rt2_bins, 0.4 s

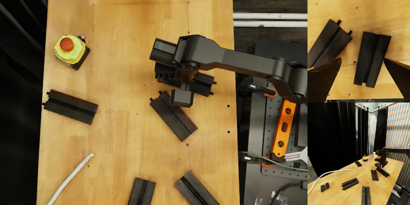R 459 -59 51, 7 6 -100, 0 -100 -6, 86. Camera 501 217 1124, 3 -18 -98, -99 -14 0

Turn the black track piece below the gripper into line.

0 124 115 128 117 140 100 0
